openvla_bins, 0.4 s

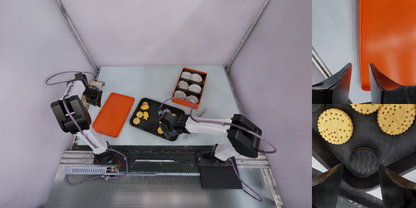R 92 183 842, -18 21 96, 85 -47 26, 55. L -401 4 906, 11 29 95, 95 24 -18, 28. Camera 857, -3 -51 -86

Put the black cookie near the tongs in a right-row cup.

128 132 134 128 128 128 173 128 128 128 128 128 128 83
